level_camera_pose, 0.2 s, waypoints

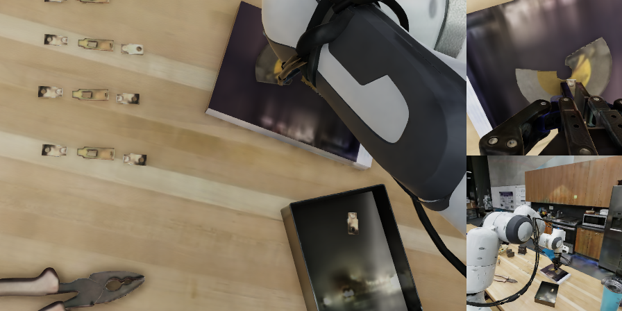R 266 661 336, -2 100 2, -86 -3 52, 11. Camera 695, 25 92 29, 96 -26 0
R566665334498600502414497552011

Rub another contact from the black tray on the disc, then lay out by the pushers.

R564667332500600500404500474000
